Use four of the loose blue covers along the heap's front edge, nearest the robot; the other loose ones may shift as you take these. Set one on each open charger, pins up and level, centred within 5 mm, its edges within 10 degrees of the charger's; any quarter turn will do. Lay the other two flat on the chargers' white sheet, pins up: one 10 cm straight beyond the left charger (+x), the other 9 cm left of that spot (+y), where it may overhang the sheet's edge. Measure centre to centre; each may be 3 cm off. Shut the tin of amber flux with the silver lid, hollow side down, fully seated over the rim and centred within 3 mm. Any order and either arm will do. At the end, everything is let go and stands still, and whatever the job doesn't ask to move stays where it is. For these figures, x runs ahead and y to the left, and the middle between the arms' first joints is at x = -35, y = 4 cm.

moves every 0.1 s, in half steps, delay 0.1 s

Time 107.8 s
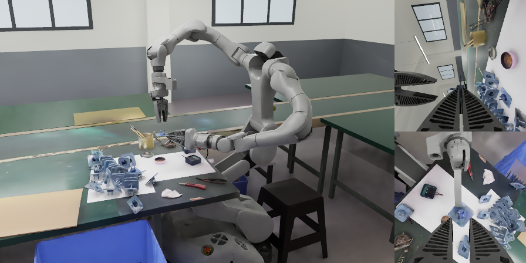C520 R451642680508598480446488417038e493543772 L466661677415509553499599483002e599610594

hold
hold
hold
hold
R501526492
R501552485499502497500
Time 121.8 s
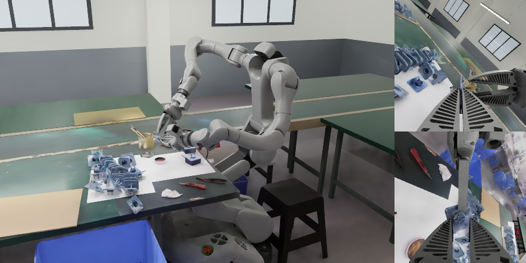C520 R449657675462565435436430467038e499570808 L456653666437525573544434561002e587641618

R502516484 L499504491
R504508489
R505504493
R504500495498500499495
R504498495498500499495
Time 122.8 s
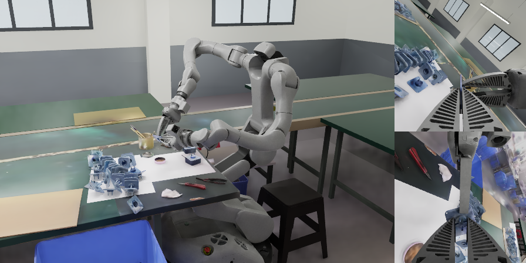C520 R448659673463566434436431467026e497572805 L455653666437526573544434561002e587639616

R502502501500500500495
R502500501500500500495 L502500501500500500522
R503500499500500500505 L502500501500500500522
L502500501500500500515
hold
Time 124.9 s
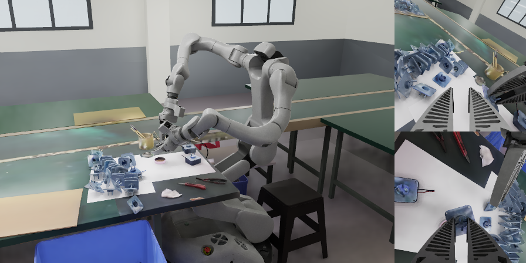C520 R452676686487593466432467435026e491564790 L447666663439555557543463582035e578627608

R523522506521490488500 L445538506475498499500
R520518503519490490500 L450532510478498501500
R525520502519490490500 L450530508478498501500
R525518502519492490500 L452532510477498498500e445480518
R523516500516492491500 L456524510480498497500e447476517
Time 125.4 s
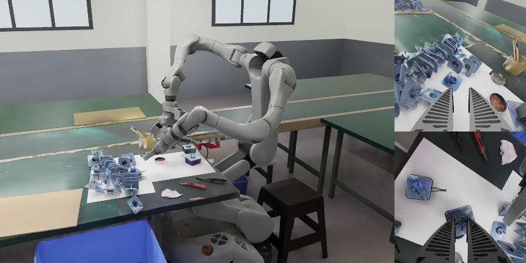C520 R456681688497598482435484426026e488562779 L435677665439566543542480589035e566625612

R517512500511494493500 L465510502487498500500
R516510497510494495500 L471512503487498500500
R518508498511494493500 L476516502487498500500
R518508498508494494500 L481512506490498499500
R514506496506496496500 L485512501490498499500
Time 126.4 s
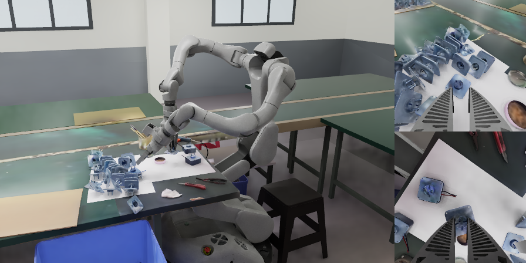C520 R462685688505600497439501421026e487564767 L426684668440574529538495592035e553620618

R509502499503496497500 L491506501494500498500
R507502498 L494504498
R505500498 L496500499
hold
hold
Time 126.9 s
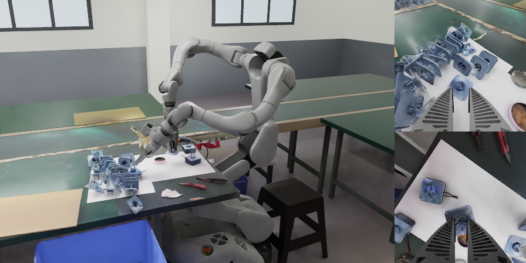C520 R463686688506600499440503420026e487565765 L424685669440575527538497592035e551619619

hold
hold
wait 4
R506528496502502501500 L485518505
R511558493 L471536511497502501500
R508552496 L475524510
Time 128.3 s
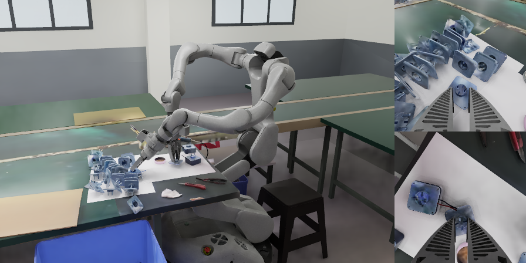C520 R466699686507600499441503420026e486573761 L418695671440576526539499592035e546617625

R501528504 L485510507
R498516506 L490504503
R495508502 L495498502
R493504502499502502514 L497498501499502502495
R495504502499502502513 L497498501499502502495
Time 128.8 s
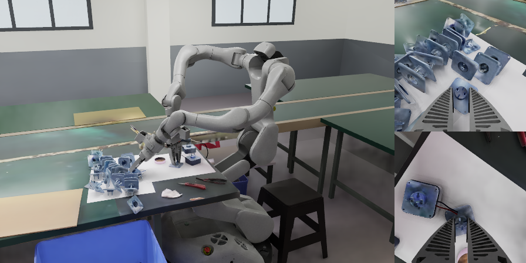C520 R467703686507600499440504420028e486577761 L416697672440576527539499592034e544616627

R494502504502502501509 L498498499502500501490
R494502504 L499498497500500500490
R497502503 L498498499500500500490
L500500500500500500490
L502502501500500500495
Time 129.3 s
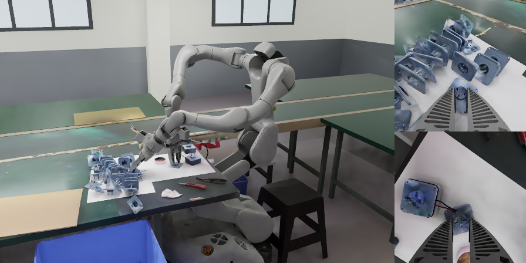C520 R466703686507600500440504420038e486577760 L416696672440575527539499592025e544616627

L501500503500500500495
R500480500 L507480498500500500495
R499460502 L512460496500500500505
R487434506498508499540 L528438493502510501500
R474420512497516497540 L541426493504518501500
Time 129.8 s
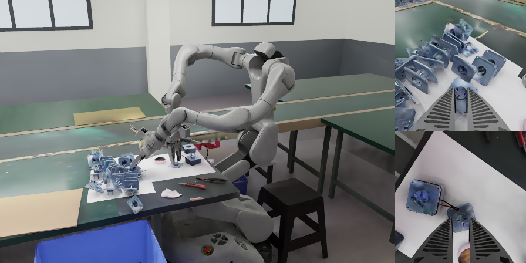C520 R467699687507600500439504421047e486575762 L418691672440575528541498591025e546615623

R449418531495528496527 L565426485504528501500
R433424546493536495508e501482564 L588432487502534501500
R430442547495532496500e503496558 L586452480499528502500
R437462546497528497500 L574466484499520502500
R440470542496524499500 L571476491500520500500
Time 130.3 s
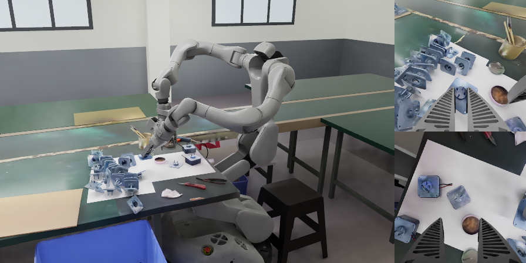C520 R455684697511599495423505437081e486569773 L436675670448574543561496579025e556609608

R462478525496516499500 L547486493500512500500
R461486526496516499500 L547490493499512502500
R454490534497518497500 L564490499499516502500
R444492544497522497500 L578492496500518500500
R467498528498514499500 L551496495500510500500
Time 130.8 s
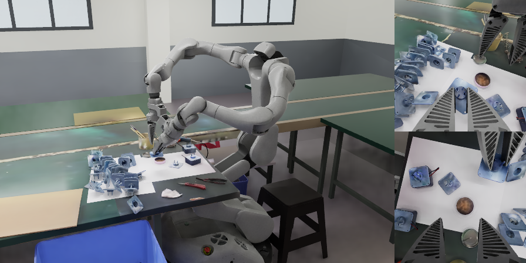C520 R442680706510599491413504450081e487570779 L451672670454573550572497570025e566606600

R468510529498514499500 L548502496498510499500
R458518534496520499500 L563508501498514499500
R450524539496522499500 L573512498498516499500
R467518527498514499500 L552512497498510499500
R477522517498510499500 L539514497498508499500
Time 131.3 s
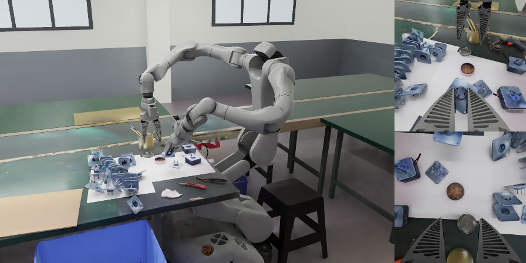C520 R432683715509599488407504464081e487574782 L466673669460574554579497561025e576603595

R480526514498510499500 L536516500497508501500
R483526513498508499500 L534520499497506501500
R487520508498506499500 L529518502498506499500
R490516505496506499500 L522514499
R491512501 L517510500500504500500
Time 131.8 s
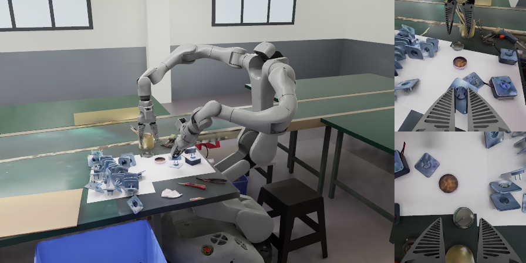C520 R428688720508599487404504471081e487577782 L474676669463575555582498557025e581602593

R492508499497504501500 L515508501
R494506498 L513506500500504500500
R496506501 L510506501
R496506501498504499500 L510506501
R494506500 L511508500498502499500
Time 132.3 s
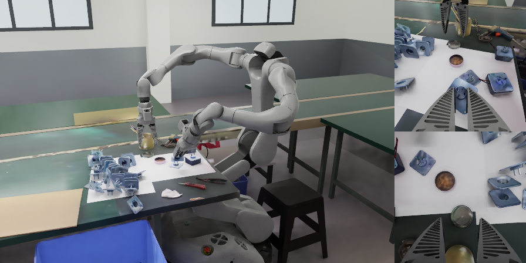C520 R426691721508599486404504474081e487579782 L477678669465575556583498555025e583602593

R494504498 L508506501
R497502497 L506502502
R498500493
R498498493
R500498494
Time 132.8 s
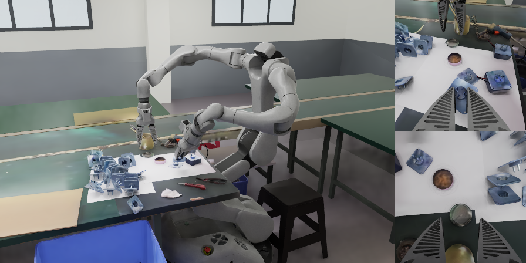C520 R425692722507599485403504475081e488580782 L478679669465575556584498554025e583602593

R500498494
R500498494
R502498494
R501498496
hold
hold
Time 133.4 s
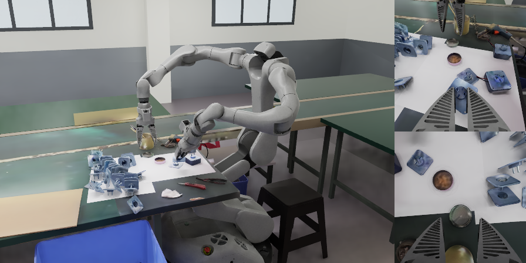C520 R425691721508599485403503475081e487581782 L478679669465575556584498554025e584602593

hold
R503520497500502500500 L503530497502502501500
R504542495 L508560494
R504538499500502500500 L512552496
R504532499 L507542498502500501500
R501532496 L503546499
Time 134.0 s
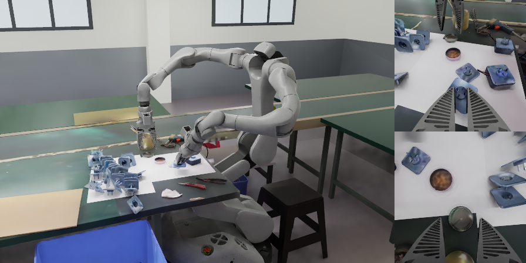C520 R426697720507599484403503476081e487583781 L479687668465575557585499553025e584604593

R503534497 L506550500
R503530497 L504540501
R501524496 L502530501
R501520496 L504524501
R501512498 L502514501
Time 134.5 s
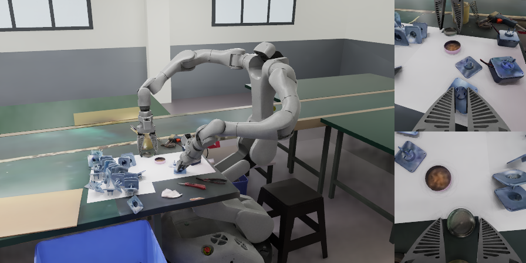C520 R426703720507599484403503476081e488587780 L480695668465574557585499553025e585608594

R500506500 L502508501
R500502500499500502495 L502504501501500498514
R500502500500500500495 L502504501501500498513
R499500502500502500490 L502502501501500498509
R499500502500502500490
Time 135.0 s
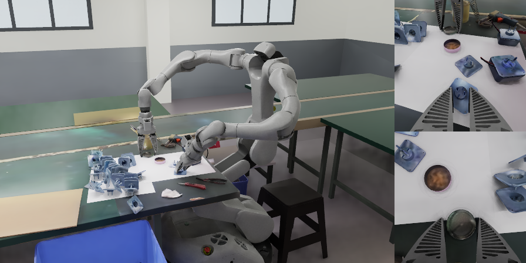C520 R426704719507598484403503476074e488588779 L480697668465574557585499553036e584608595

R502502501500500500490
R499500502500500500490
R499500502500500500490
R499500502500500500495
R499500502500500500495
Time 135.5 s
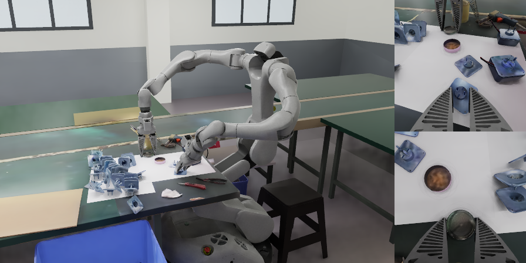C520 R426704719507598484403503476065e488587780 L480697668465574557585498553036e584608595

R499480502500500500495 L503486497
R499460502500500500505 L505472491
R502442501491506495500 L504454489503502503500
R507438498484510490500 L506446489506504506500
R513444492478514486500 L505448498512508513540
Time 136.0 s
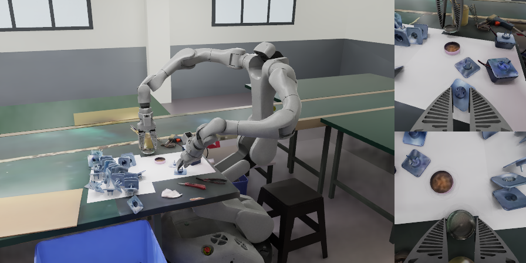C520 R427697719510598480403505478065e488585783 L481691666465573559585498553036e586606593

R521452484472516484500e514514545 L508454503519512517540
R525460483471518481500e516520544 L509460503520512520528
R537474492473518475500 L510462501520512520509
R539470486475516476500 L513460505522512521505e524518504
R536466483475516476500 L511458504522510521500e521522506
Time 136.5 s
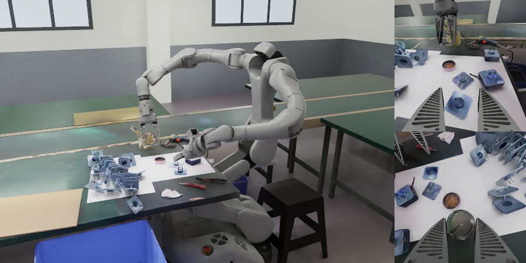C520 R434686715520587456402518490066e491586793 L484679666462556573590503544080e593604592

R541464481475516476500 L517462510523510519500
R543466479475516474500 L516458510520510520500
R548464479476516472500 L512452508520508522500
R548464479478516473500 L514448509521508524500
R550464478478516473500 L516448508521508524500
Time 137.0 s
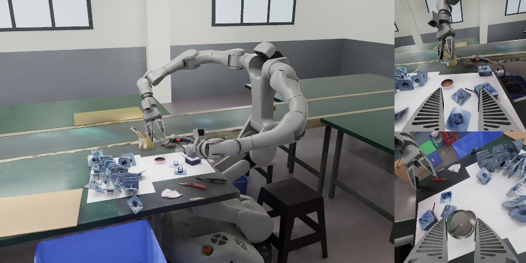C520 R445677708530569435407537497065e495590800 L488669667460535585592512538081e596609594

R553462476478514471500 L516448508521506524500
R555464477478514471500 L516446510521506524500
R556462475478514471500 L517446510521506524500
R554462475479514469500 L516444508521504524500
R554462475479512469500 L516444508521502524500
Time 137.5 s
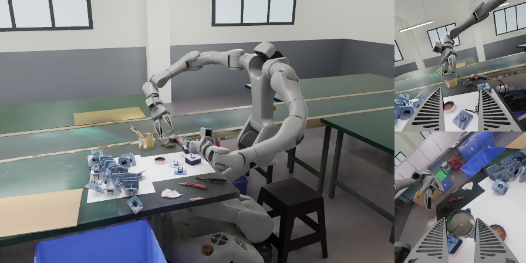C520 R459666700535546418419559498065e500593807 L493657668461510591590524536081e596616597

R556462473479510469500 L518446509518502526500
R556462473479510469500 L518446509518502526500
R556462473479510469500 L519444507520502526500e485520514
R556460473479508469500 L517446506520500526500e483520513
R549462475480506474500e524528517 L508466501508500518500
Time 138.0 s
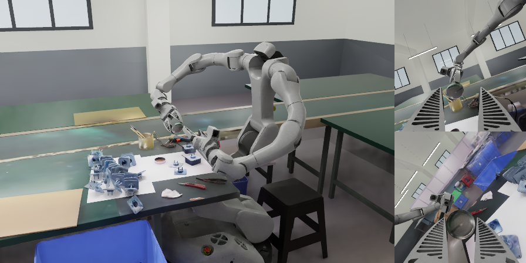C520 R474655692536519409438578492065e505597812 L498645669463486592584536540081e595622600

R539470480483506477500e521528514 L502486501502500507500
R536486487487504478500 L500494500
R524494494492502487500 L500496500
R516486491493502491500 L500496500e488484492
R516484491493502491500 L500496500e484482490
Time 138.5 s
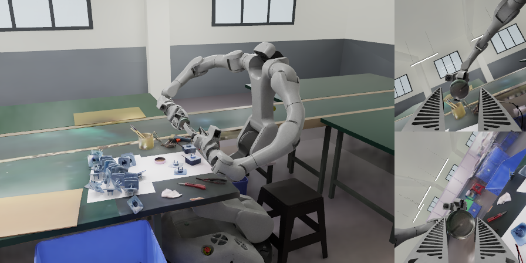C520 R483648687535502406450585484065e509602815 L499643670464482591583539540081e594623601

R515486493493502491500 L496490492
R511490493494502494500
R510492495494500494500 L503504503
R510494497496500494500 L501504503
R508496496496502494500 Le486486493
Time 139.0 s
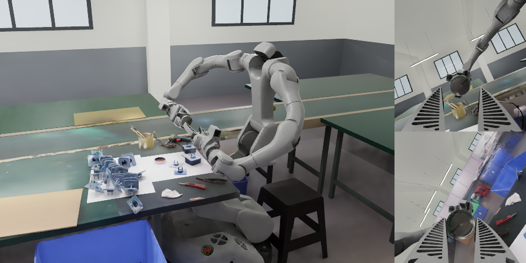C520 R486645685534495406456587479065e510603815 L499642670464482592582540540081e592621600

R508494496496502494500 Le486484493
R508496496498500495500 L496496492
R508498496497500497500
R505500498
R504500499
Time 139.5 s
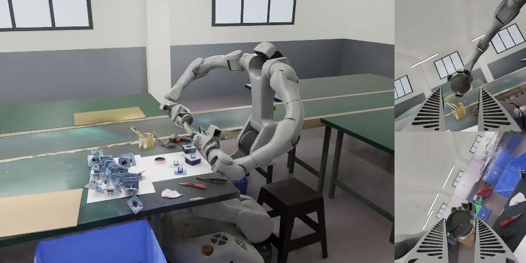C520 R487644684533491406458588477065e510604816 L498642669464482591582540540081e591620599

hold
hold
hold
hold
hold
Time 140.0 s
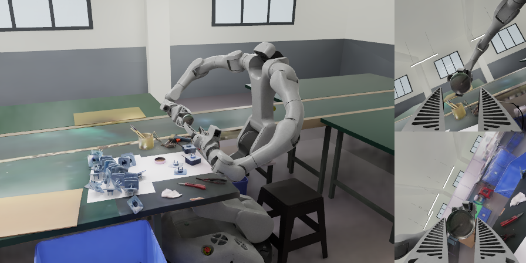C520 R487644684533491406459588477065e510604816 L499642669464482591582540540081e590620599

hold
L489494526504500501500
L480490550505500504500
L483488560
L484488550
L488492538
L490494533
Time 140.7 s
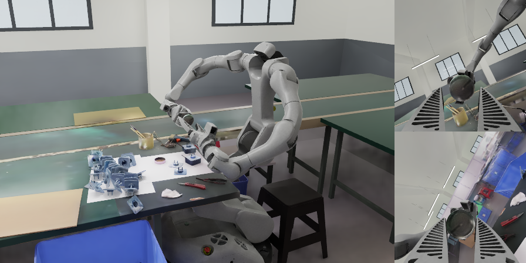C520 R487644684533491406459588477065e510604816 L494640679464479591581540542081e588622601

L494494528
L496496524
L498498516
L501500509
L502502507500502500495
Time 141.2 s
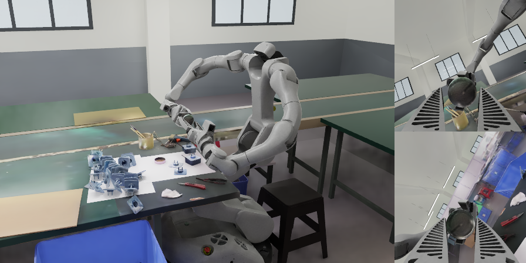C520 R487644684533491406459588477065e510604816 L492639683464479591581540542081e588622601

L502502507500502500495
L502502505500502500490
L503502503500502500490
L501500503500500500490
L500500500500500500490
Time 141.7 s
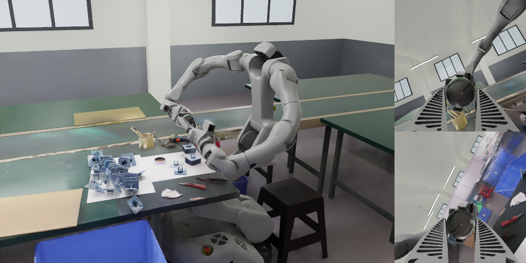C520 R487644684533490406459588477065e510604816 L493639684465479591582540541068e587623601

L500500500500500500490
L500500500500500500495
L500500500500500500495
R500500500500500500516 L500500500500500500495
R500500500500500500516 L500500500500500500505
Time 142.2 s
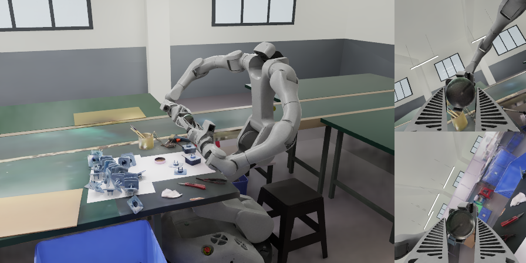C520 R487643684533490406459588477067e510604816 L493639684465479591582540541067e587623601

R500500500500500500511
hold
hold
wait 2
R494502517 L507504481
R487502536 L513510464498500499500
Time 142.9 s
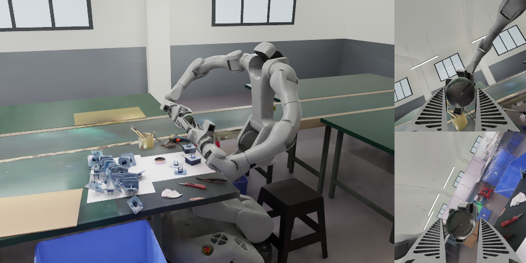C520 R487643684533490406459588476080e511604816 L493639683465479591582540541067e587622601

R478510556507504498500 L492528468486502486500
R473514565512506496500 L471542479476506477500
R466522566518512492500 L464544487471506473500
R463530561524516487500 L463542491471504475500
R473520539518512492500 L475524493480502484500
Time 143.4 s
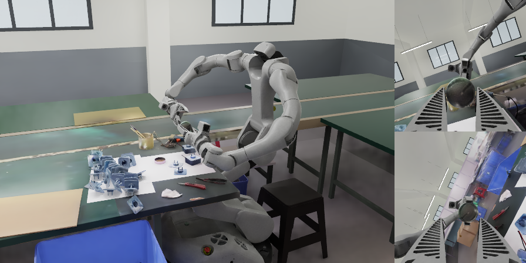C520 R482647698527497404462592487080e515601821 L488647678466498594589532533067e586616598

R474520537513508492500 L479520494483502488500
R471530545513508488500e507506505 L478530496481502483500
R467536550514508486500e508508503 L476528496481502483500
R486532533510504491500 L470532496475500481500
R498514512 L467542499469500478500e467456490
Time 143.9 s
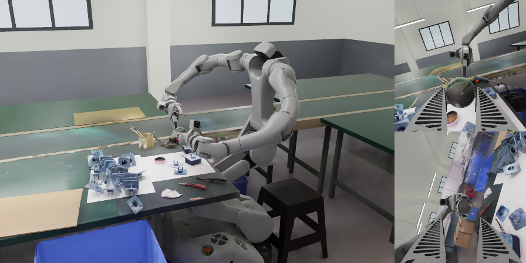C520 R476654708520507402470596500080e518600823 L482654677468519593593523527067e582608595

L461540497468500478500
L457534495467498480500
L459534502467496480500
L462538506468496478500
L461536507467494480500
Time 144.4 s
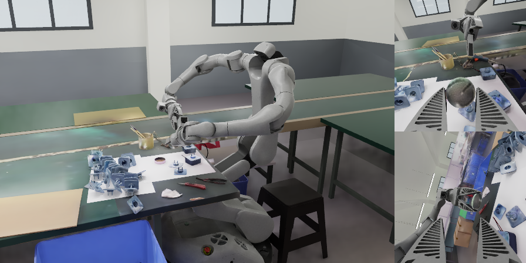C520 R476655709520507402471596501080e518600823 L473665678474551582596510524067e572600595

L462534510464494481500
L462534510464494481500
L462532512466492483500
L475516510480496491500
L477514511483496494500
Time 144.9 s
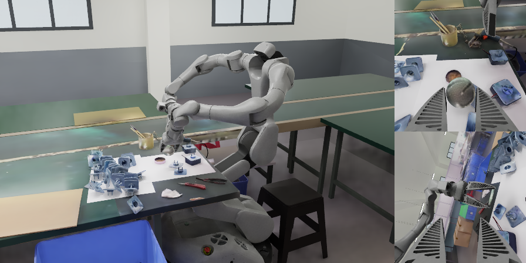C520 R476655709520508402471596501080e518600823 L464675681481575563596501529067e557594601

L478526503478492490500
L478522509478492490500
L483508507487496495500
L485508505490498499500
L487514500489496496500
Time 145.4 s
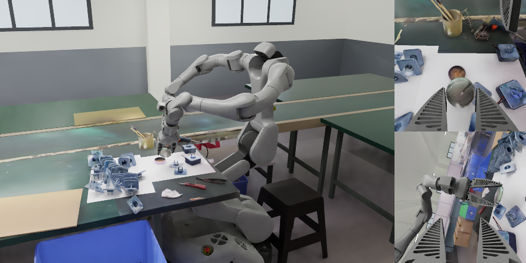C520 R476655709520508402471596501080e518600823 L460680684484585551594498533067e547591608

L489512502489496496500
L489508502491496497500
L491508501492498499500
L491508501492498499500
L491508501492498497500
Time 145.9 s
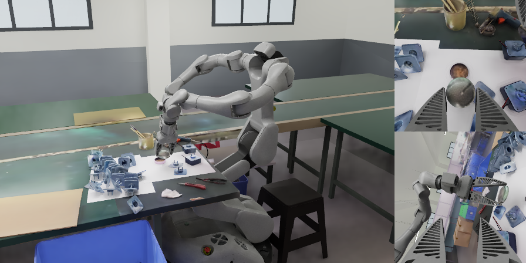C520 R476655709520508402471596501080e518600823 L458683685485589543593498536067e542589613

L489508500492496497500
L494506500494498498500
L496502499
L497500497
L498500495
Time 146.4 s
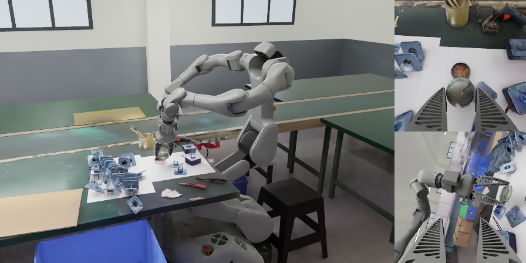C520 R476655709520508402471596501080e518600823 L456684686486591540593498537067e539589617

L499502496
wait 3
L491510526
L483520553498498499500
L482532562
L485538554
L489536536
